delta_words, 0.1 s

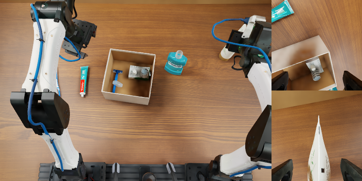R 390 757 451, 17 64 75, 97 0 -23, 58. L -167 722 399, 22 96 17, 37 -25 89, 69. Camera 927, 0 95 30, 100 0 0

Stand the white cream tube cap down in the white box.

R right 0 tipaway 0 close 1 L right 1 up 1 near 1 tipaway 0 open 1
